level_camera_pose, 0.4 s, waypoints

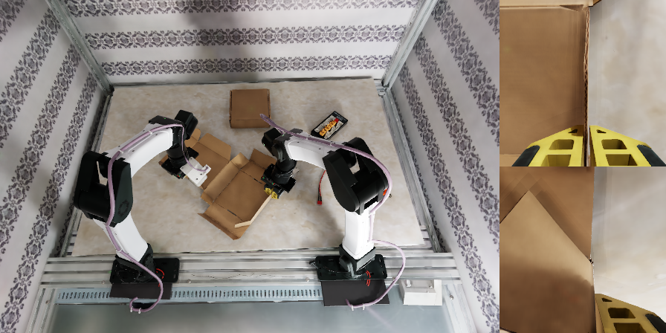R 52 909 402, -24 93 -26, 81 5 -59, 2. L -235 864 464, -4 100 1, -59 -2 -81, 1. Camera 936, -2 87 49, 100 2 0
R513727350476593474581505441002 L441716366496600501441498419001

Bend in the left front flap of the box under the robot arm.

R512730349474593473581505441000 L442716366496600501441499419000
